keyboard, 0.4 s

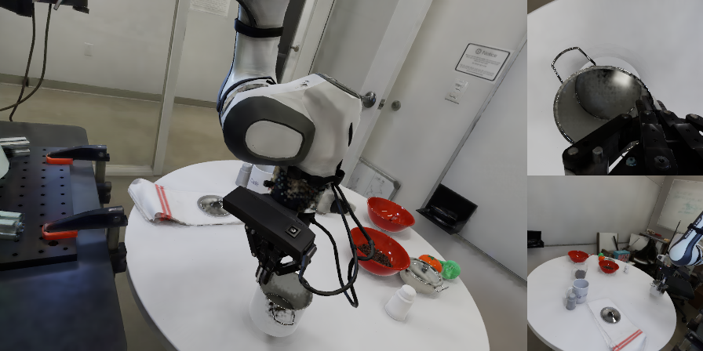R 111 384 417, -1 100 -1, -80 0 61, 3. Camera 476, 12 42 90, 96 -28 0

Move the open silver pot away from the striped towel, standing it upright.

> d2 f17 s14 x3
